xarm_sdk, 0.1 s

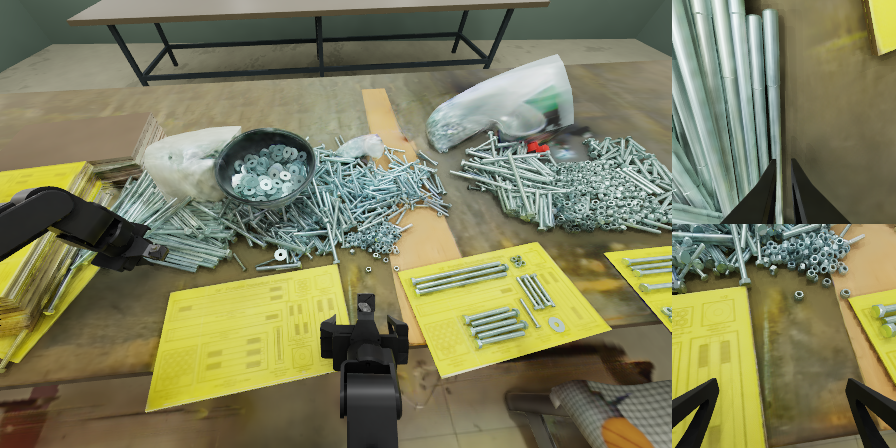R 435 -249 54, 76 -3 -64, -2 -100 2, 99. L 578 236 36, 13 -3 -99, -97 22 -13, 11. Camera 287 -205 557, 60 1 -80, 0 -100 -1
right.set_servo_cartesian([435.1, -248.7, 54.2, 177.8, -49.8, 0.4])
right.set_gripper_position(844)
left.set_servo_cartesian([578.3, 235.8, 36.4, -172.4, 0.2, -103.0])
left.set_gripper_position(92)

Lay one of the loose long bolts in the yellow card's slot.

left.set_servo_cartesian([579.4, 232.1, 37.5, -172.0, 0.2, -103.2])
left.set_gripper_position(105)
